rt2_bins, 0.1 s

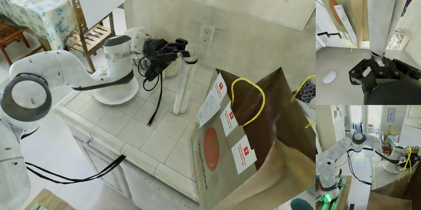R 673 -69 315, -12 -92 37, 99 -13 -1, 32. Camera 115 -264 762, 54 30 -78, 49 -87 0

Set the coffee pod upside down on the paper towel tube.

0 128 128 127 128 128 128 255
